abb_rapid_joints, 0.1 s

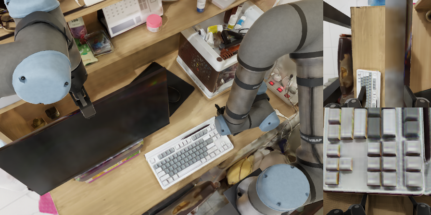R joints -105 -136 -140 3 103 -106, 313 -467 19, 0 23 -97, 100 -1 0, 55. L joints -106 -90 -88 -95 89 -106, 418 43 543, -7 0 -100, 100 0 -7, 56. Camera 36 52 1127, 42 -26 -87, -53 -85 0
T_ROB_R: MoveAbsJ [-105.5,-136.2,-140.2,2.6,102.9,-105.8], vmax, fine, tool0;
T_ROB_R: g_MoveTo 54.6;
T_ROB_L: MoveAbsJ [-105.8,-90.3,-88.5,-95.4,88.9,-106.4], vmax, fine, tool0;
T_ROB_L: g_MoveTo 56.2;

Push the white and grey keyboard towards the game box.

T_ROB_R: MoveAbsJ [-98.6,-137.6,-143.3,8.6,103.4,-98.7], vmax, fine, tool0;
T_ROB_R: g_MoveTo 54.2;
T_ROB_L: g_MoveTo 56.4;
